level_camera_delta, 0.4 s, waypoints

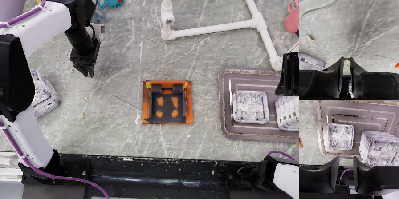R 347 534 216, 0 92 38, 100 0 1, 34. L -220 654 334, -1 100 -4, 99 0 -15, 16. Camera 706, -2 94 34, 100 2 0

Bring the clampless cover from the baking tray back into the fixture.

R421610507499510501500 L500500500500500500492
